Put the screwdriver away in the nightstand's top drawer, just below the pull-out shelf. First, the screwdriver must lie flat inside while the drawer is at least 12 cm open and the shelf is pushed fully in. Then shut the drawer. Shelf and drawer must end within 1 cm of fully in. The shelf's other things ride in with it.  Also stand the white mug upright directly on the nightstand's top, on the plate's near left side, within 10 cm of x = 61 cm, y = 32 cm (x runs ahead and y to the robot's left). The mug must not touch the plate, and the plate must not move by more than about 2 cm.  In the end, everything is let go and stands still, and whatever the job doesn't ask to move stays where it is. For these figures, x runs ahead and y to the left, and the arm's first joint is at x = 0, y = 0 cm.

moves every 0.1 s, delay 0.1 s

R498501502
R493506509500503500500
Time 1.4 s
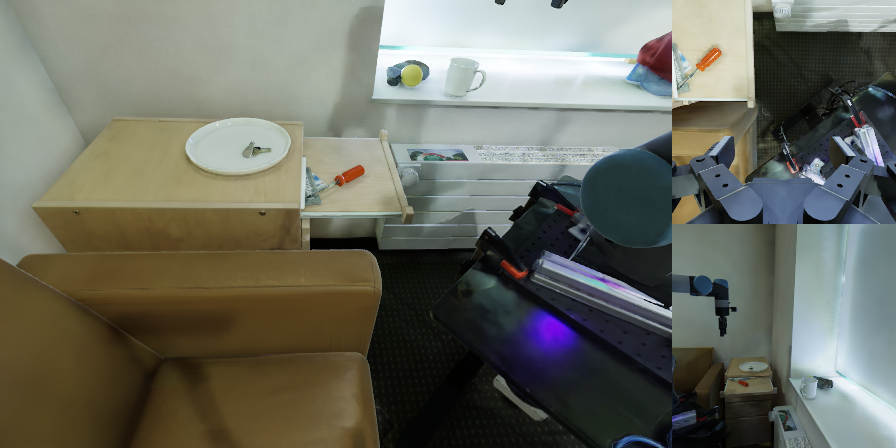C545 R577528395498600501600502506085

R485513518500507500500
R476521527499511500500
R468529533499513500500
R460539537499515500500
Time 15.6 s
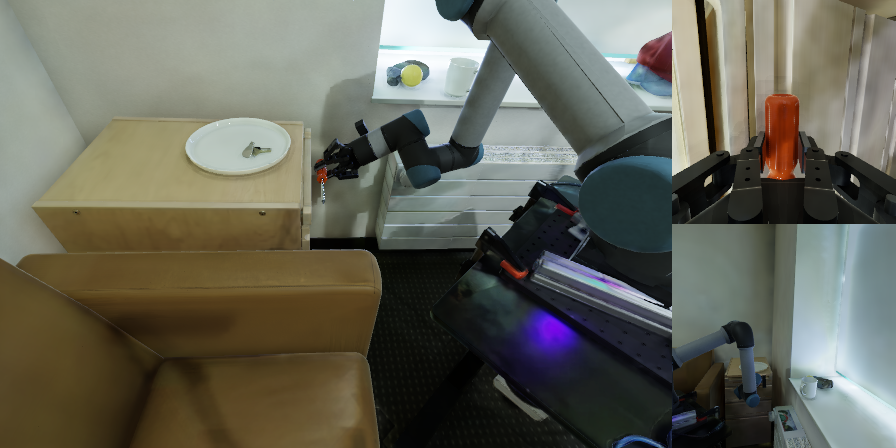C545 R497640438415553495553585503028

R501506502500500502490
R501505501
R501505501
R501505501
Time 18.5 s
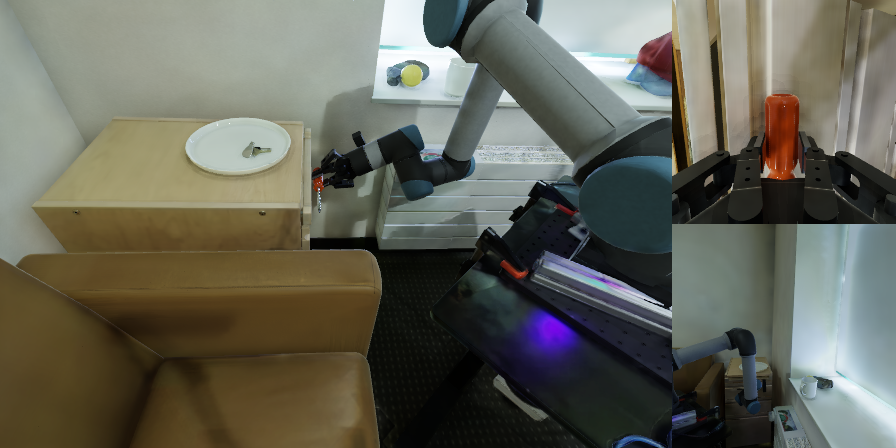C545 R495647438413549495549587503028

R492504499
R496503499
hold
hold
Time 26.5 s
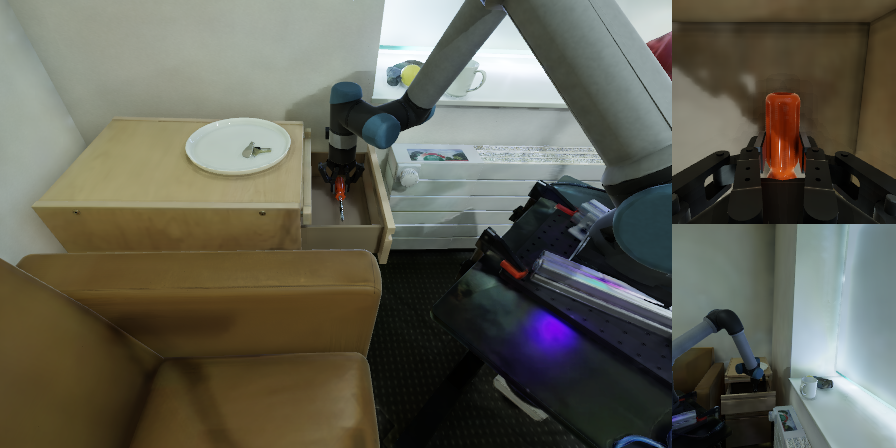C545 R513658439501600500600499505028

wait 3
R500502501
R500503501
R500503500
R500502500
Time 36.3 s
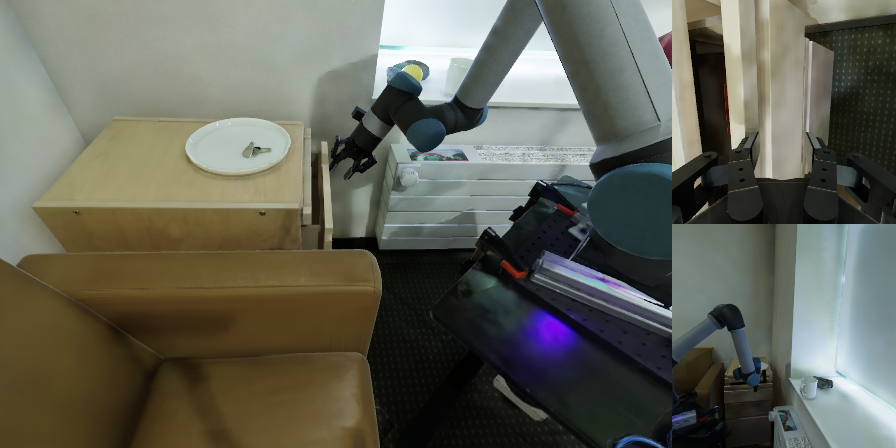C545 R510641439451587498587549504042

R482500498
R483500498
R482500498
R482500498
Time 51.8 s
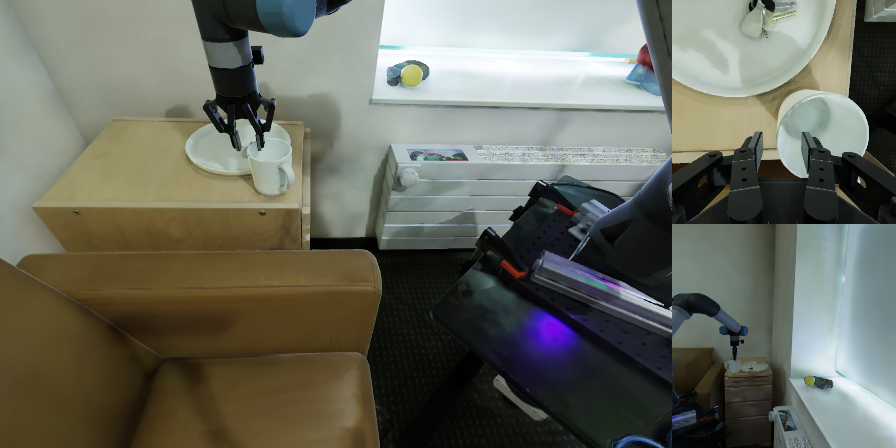C545 R462591395505600500600495505036

R499444500
R499444500
R499464501
R498483501
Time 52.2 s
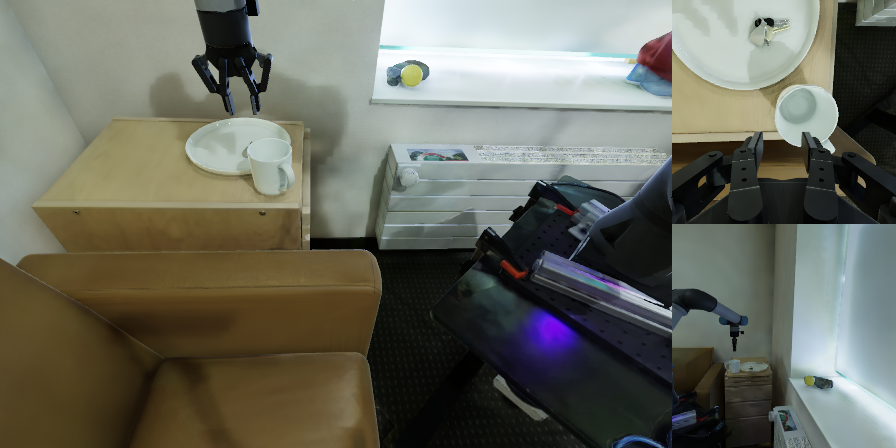C545 R462572395505600500600495505036

R499498500
R499499500
hold
hold
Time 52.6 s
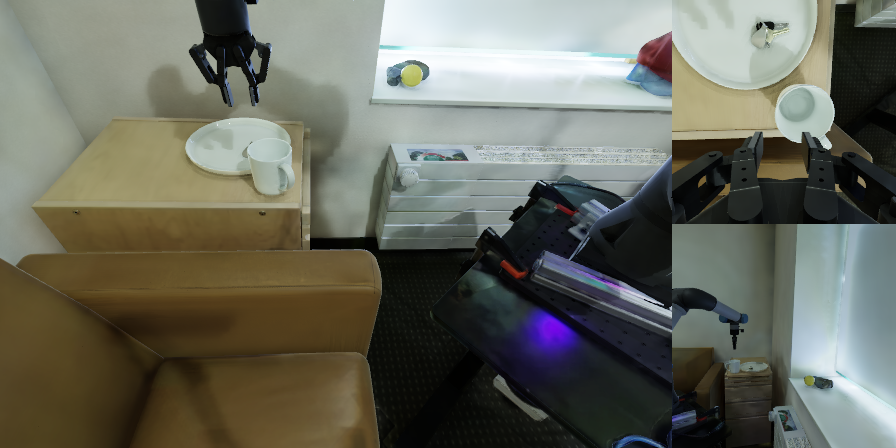C545 R462570395505600500600495505036

hold
hold
hold
hold
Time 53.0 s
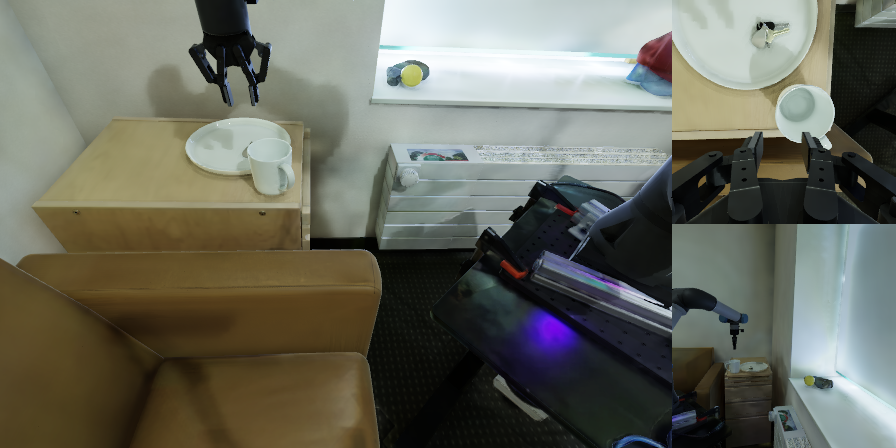C545 R462569395505600500600495505036

hold
hold
hold
hold
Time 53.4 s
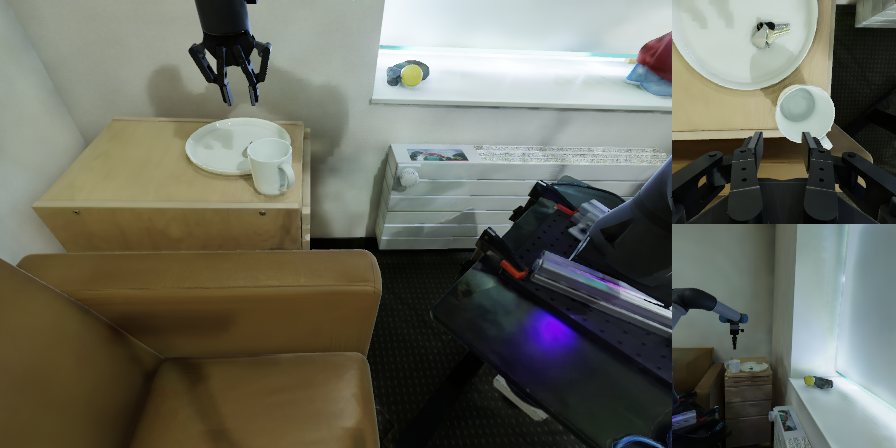C545 R462569395505600500600495505036

hold
hold
hold
hold
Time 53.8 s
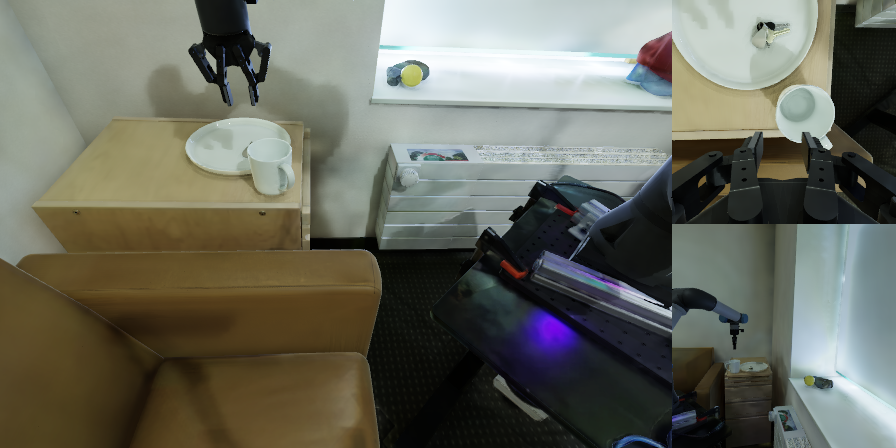C545 R462569395505600500600495505036

done
